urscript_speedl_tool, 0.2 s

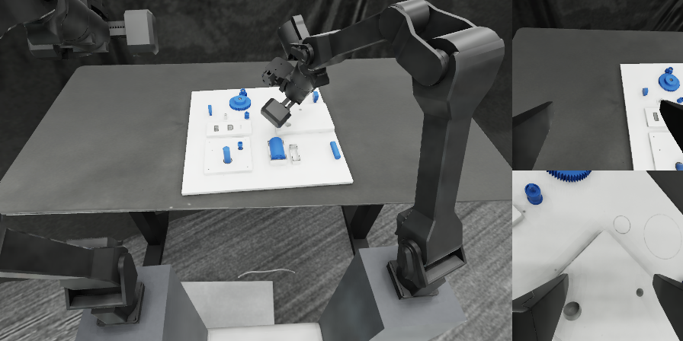R 76 474 629, -16 86 49, 65 -28 71, 68. L -256 257 509, -5 66 75, 100 0 7, 86. Camera 533, -1 76 65, 100 1 0

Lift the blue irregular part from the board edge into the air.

speedl(in_tool([-0.007, 0.122, 0.049, -0.39, 0.43, 0.80]), a=5) # right
rq_move(53) # right
speedl(in_tool([0.000, 0.000, 0.000, 0.00, 0.00, 0.00]), a=5) # left
rq_move(0) # left
